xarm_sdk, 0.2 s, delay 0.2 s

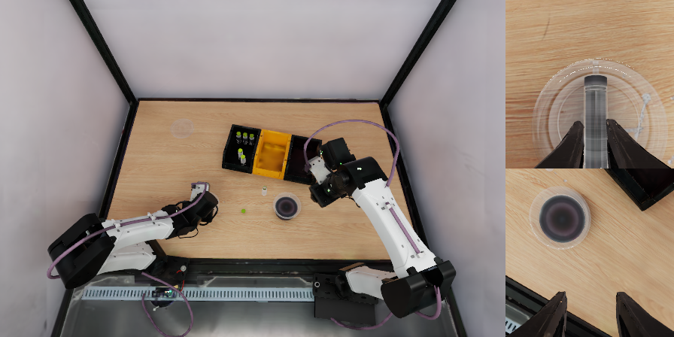R 227 -183 208, 19 17 -97, 64 -77 -1, 35. L 225 194 32, 63 1 -78, 0 -100 -1, 15. Camera -133 -22 968, 49 5 -87, 11 -99 0
right.set_servo_cartesian([227.2, -182.7, 207.9, -179.7, -14.8, 39.7])
right.set_gripper_position(317)
left.set_servo_cartesian([224.7, 194.2, 31.6, -179.4, -38.9, -0.4])
left.set_gripper_position(136)

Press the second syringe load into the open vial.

right.set_servo_cartesian([227.1, -182.7, 207.9, -179.7, -14.7, 39.7])
right.set_gripper_position(325)
left.set_servo_cartesian([226.5, 192.0, 32.7, -180.2, -39.2, -0.4])
left.set_gripper_position(0)
